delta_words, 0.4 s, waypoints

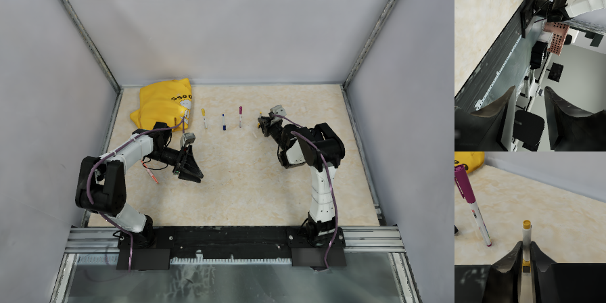R 118 881 647, -51 -1 86, 86 -2 51, 8. L -124 797 346, 91 36 -21, 37 -93 3, 32. Camera 961, -3 87 48, 100 3 0

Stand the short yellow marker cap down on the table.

R down 5 near 1 tipnear 1 open 15 L right 0 tipaway 0 open 1
